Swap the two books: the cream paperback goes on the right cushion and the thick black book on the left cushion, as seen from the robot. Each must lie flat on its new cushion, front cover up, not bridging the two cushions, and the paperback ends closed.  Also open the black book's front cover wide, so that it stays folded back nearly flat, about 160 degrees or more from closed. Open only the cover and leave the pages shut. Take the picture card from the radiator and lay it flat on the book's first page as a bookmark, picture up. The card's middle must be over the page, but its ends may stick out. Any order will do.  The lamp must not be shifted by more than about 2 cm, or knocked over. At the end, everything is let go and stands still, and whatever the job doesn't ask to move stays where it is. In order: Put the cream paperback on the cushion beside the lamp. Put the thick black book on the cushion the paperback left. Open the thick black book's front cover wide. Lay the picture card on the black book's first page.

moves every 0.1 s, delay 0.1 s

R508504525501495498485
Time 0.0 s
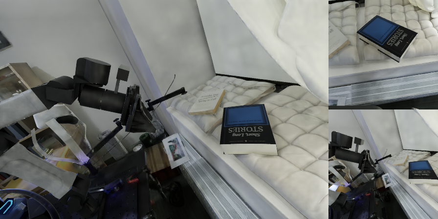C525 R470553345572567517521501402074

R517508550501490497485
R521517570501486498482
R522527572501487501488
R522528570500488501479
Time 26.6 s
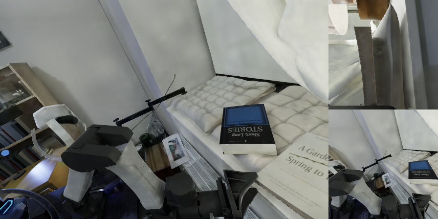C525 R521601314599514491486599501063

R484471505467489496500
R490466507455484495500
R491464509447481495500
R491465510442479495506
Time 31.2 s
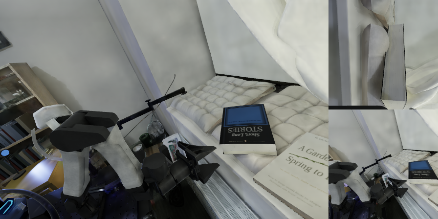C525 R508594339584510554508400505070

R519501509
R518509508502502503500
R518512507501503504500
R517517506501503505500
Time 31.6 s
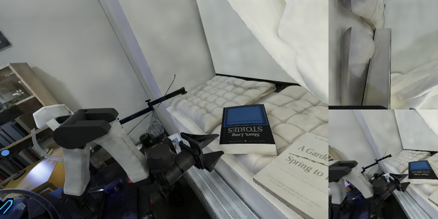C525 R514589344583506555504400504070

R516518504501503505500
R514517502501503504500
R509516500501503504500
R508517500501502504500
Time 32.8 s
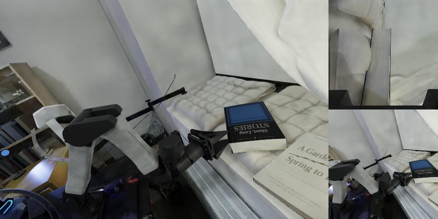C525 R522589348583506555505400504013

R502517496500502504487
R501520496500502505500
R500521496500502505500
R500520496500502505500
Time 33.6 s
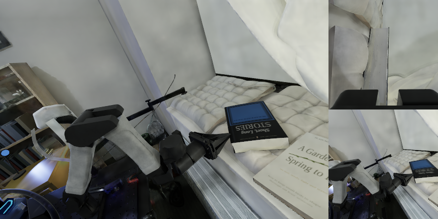C525 R523589349584504555503400504001

R497518496501502506499
R497518496501502506499
R497518497501502506499
R497517497501502505499
R497517497501502505499
R497517497501501506499
R497516497501501506499
R497516497501501505499
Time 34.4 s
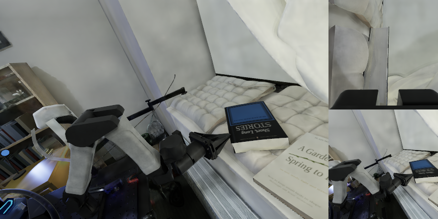C525 R523589348584504554502400504001

R497515497501501505499
R497516497501501506499
R497516497501501506499
R497515497501501505499
R497515497501501505499
R497516497501501505499
R498512498501501505514
R498509498502501504507
R499504499502500503511
R500495500502500500500
R493499501502499502524
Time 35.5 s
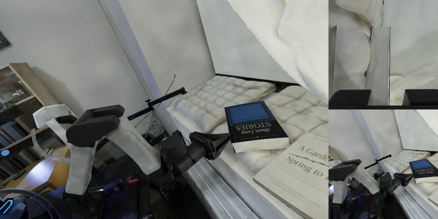C525 R523591348584506554505400503018

R487495501501499501516
R483496497501497501524
R482492493500495499513
R482493485500492498515
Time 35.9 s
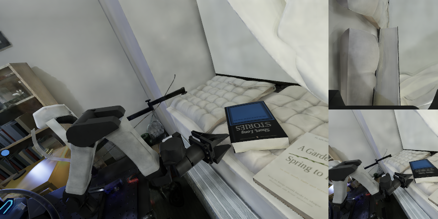C525 R519597348583512554512401503051

R489484478500491494508
R494479482500492493505
R494481488499490493509
R493484493498489493509
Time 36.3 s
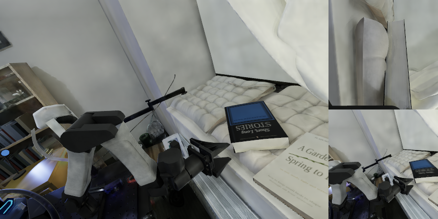C525 R517598340582512556514401501064

R493486492498489493505
R494486491498491493500
R496485494498492493500
R498482496498492492500
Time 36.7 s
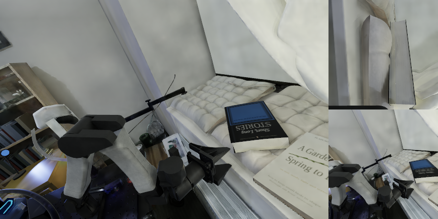C525 R516600336579513561515401501070

R499482496497492492500
R503480499497493491500
R507477503497494490500
R508476505497495490500
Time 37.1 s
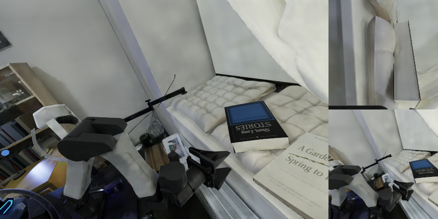C525 R515602335577513563516401501070

R506476504497496491500
R505476503497496491500
R504476503497496491500
R504475502497496491500
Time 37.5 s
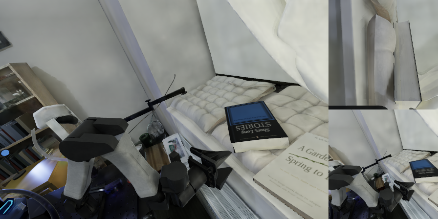C525 R516602335577513563516401501070

R504475502497496491500
R504475503498496490500
R503476503498497491500
R502480502498498493500
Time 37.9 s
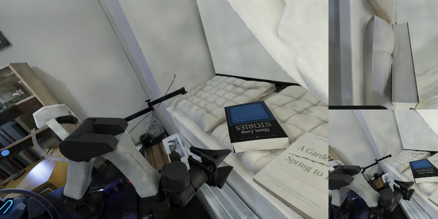C525 R517600336576511565512401503070

R501486501499499496500
R501486500499499496500
R502487500500500497500
R502489500
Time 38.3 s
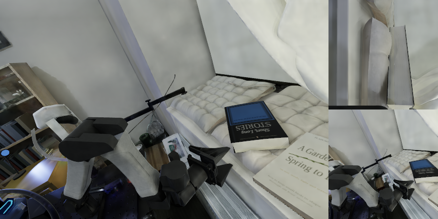C525 R517598336575510566510401504070

R501492499
R501497499
hold
hold
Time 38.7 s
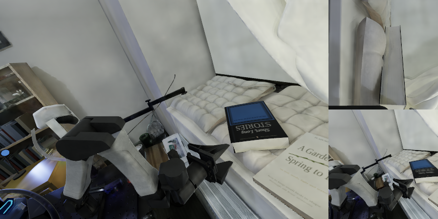C525 R517596336575508566508400504070

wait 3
R504500502
R507499505
R510498507
R511500510
R507503510
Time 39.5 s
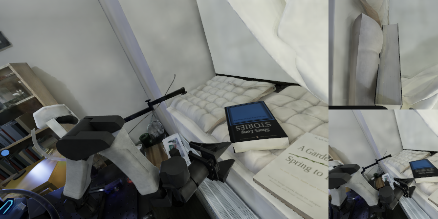C525 R520594337575507565506400504070

R506504509
R505505507
R506504508
R506504509
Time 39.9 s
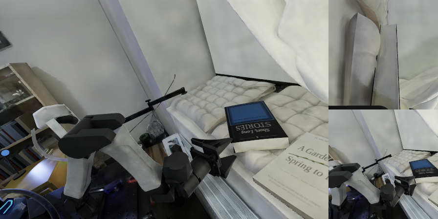C525 R522593339575507565506400504070

R506504509
R506504509
R505505507
R503506505500500503460
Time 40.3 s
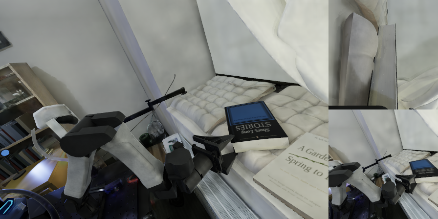C525 R523592340575507565506400504070

R501507504500500503460
R500506504500499502460
R500502504500499500460
R500502504500499500460
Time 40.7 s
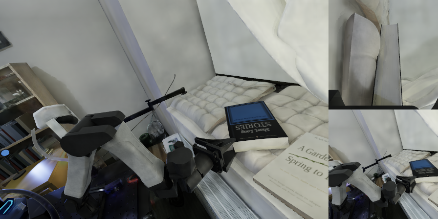C525 R524594341575509565509400504044

R500502504500500500460
R500502503
R500502503
R500502502
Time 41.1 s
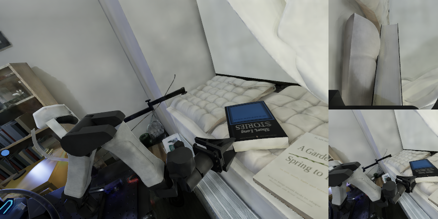C525 R524594341576509565509400504044

R500502501
R500502501
R500502501
R500502501
R500502500
R500502500
hold
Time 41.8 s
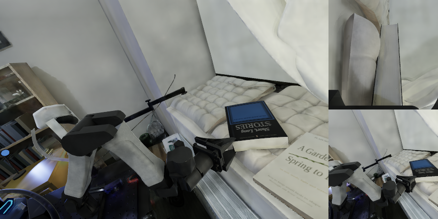C525 R524594341576509565508400504044

hold
R495501499500501500490
R489501498500502500490
R484501497500503500490
R481501496500504501490
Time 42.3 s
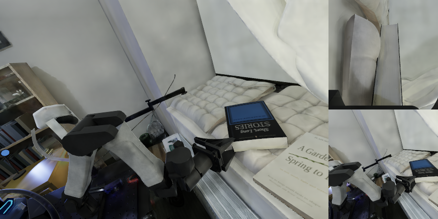C525 R522594341577508564507400503044

R480500495500505502490
R478499495500505502490
R482499496500504502531
R488499497500502502531
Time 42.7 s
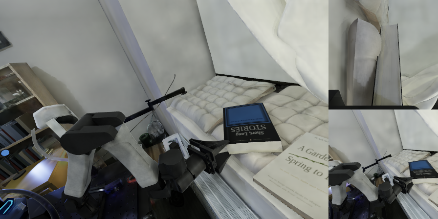C525 R518594341580507560507400503044

R491499498500501502529
R493498497500501502508
R493498497
R493498497
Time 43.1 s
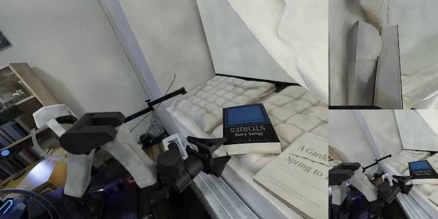C525 R517594341579508560507400503074

R495498497
R498500497
R503505500
R507508503
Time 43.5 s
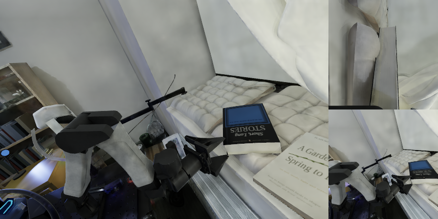C525 R516593341579508560508400503074

R507507504
R510506506
R511507507
R512507506
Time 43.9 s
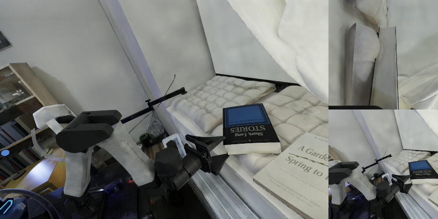C525 R517592342580508560507400503074

R512508506
R511509506
R511509506
R510510506
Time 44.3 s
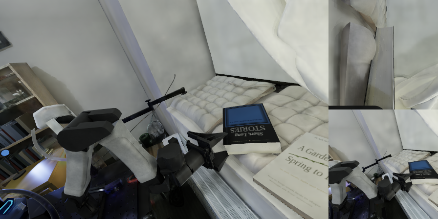C525 R520591344580507560507400503074

R508510504500500502460
R506511503500500502460
R506508502500500500460
R506503502500500498460
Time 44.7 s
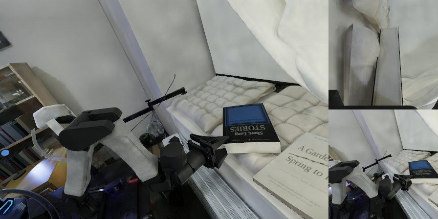C525 R520593344579510560510401503045

R506503502499500498460
R506503502499500498460
R506502502
R504502501
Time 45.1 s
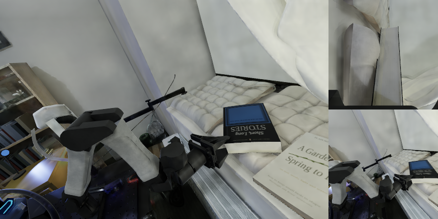C525 R521594345579509560509400503045

R502502501
hold
hold
hold
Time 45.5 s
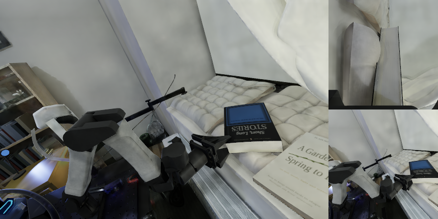C525 R522594345580509560508400504045

hold
R496500498
R493500497
R490500497
R487500496
R485500495
R485500495
R485499495
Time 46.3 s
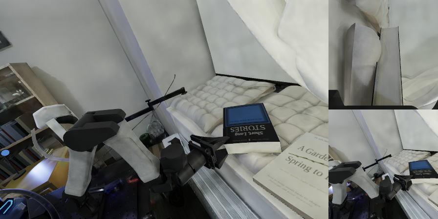C525 R520594344580508559507400503045

R487499496
R489498497
R490498498
R490498498
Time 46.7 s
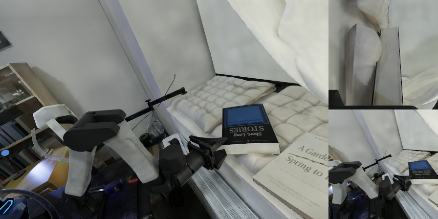C525 R519594344580508559507400503045

R490498498
R490498497
R492498498
R494499498
R497499499
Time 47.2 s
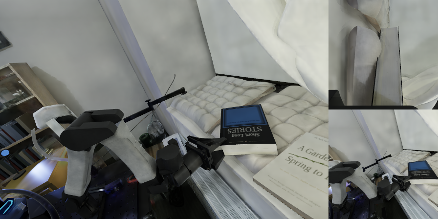C525 R517594344580509559508400504045

hold
hold
R499499501501499501530
R500499501501499500530
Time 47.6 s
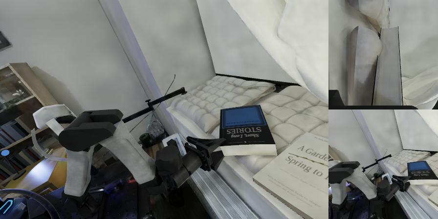C525 R517594344580509560508400504045

R500499501501500500528
R502499498501501500508
R502499497
R502499497
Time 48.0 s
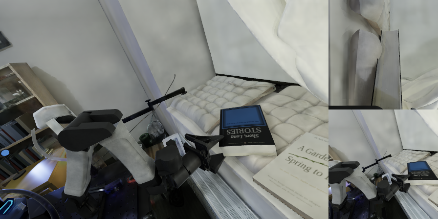C525 R516594344579509561508400504074

R502499498
R502499498
R505502500
R508504502
R508504503
R510504505
R510507507
R509508507
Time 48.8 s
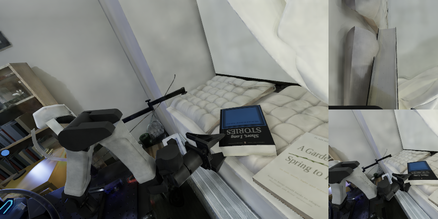C525 R518592344580507560506400504074

R508511509
R508512511500500504500
R508511512500500503500
R506511511
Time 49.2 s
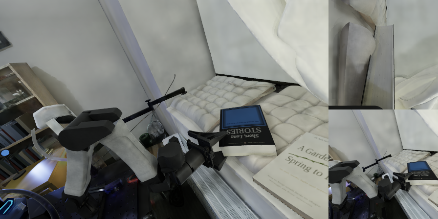C525 R520591344580507559506400504074

R505510509
R504512508
R504511508
R504512508
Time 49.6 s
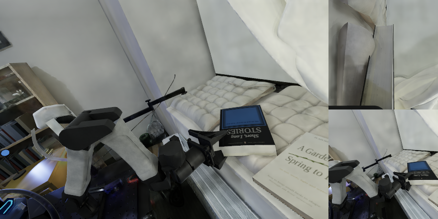C525 R520591345580507559506400504074

R504511508
R502511507
R500511505
R499510501
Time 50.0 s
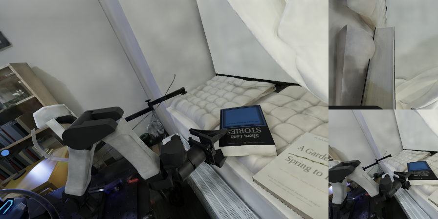C525 R521592347580508560506400504074

R500506500
R500502500
hold
hold
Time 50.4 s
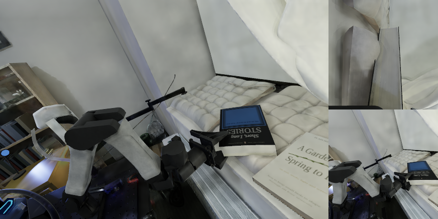C525 R521594347580509559508400504074

R500500500500499500460
R500500500500499500460
R500500500500500500460
R500498499500500500460
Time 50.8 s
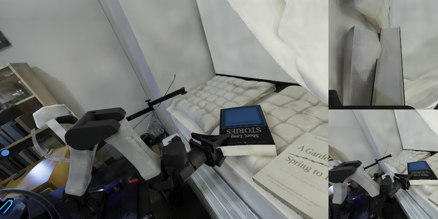C525 R521594347580509559508400504047

R500498499500500500460
R500498500500500500460
R500491500502500497490
R500484501503500495490
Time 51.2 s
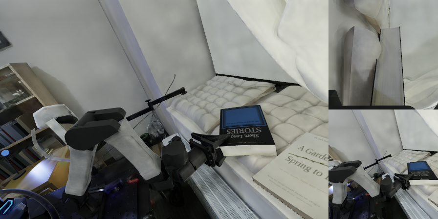C525 R521594347580509559508400504047

R499475503504500495490
R499468504503500495460
R498459506503500495460
R498447507502499493460
